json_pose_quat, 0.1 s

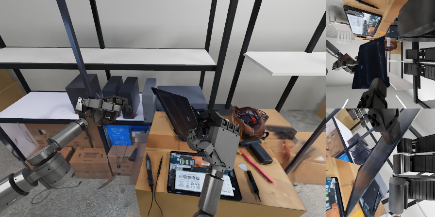R 458 -117 287, 78 57 -25, -62 72 -31, 0, tips -61 -83 121, -59 -91 115, -31 -90 88, -6 -90 64. L 558 160 288, -19 -97 16, 83 -24 -51, 53, tips -57 80 130, -65 137 125, -45 167 130, -11 105 33. Base. Camera 54 1 646, 81 -1 -58, -1 -100 0
{"right": {"position": [0.458, -0.117, 0.287], "rotation": [0.606, -0.362, 0.703, 0.092], "gripper": 0.000, "thumb": [-0.061, -0.083, 0.121], "index": [-0.059, -0.091, 0.115], "middle": [-0.031, -0.090, 0.088], "ring": [-0.006, -0.090, 0.064]}, "left": {"position": [0.558, 0.160, 0.288], "rotation": [0.311, 0.372, 0.532, -0.694], "gripper": 0.053, "thumb": [-0.057, 0.080, 0.130], "index": [-0.065, 0.137, 0.125], "middle": [-0.045, 0.167, 0.130], "ring": [-0.011, 0.105, 0.033]}, "base": [0.000, 0.000, 0.000]}

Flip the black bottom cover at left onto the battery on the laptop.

{"right": {"position": [0.450, -0.122, 0.283], "rotation": [0.613, -0.378, 0.693, 0.027]}, "left": {"position": [0.556, 0.172, 0.290], "rotation": [0.312, 0.373, 0.535, -0.691], "gripper": 0.056}}
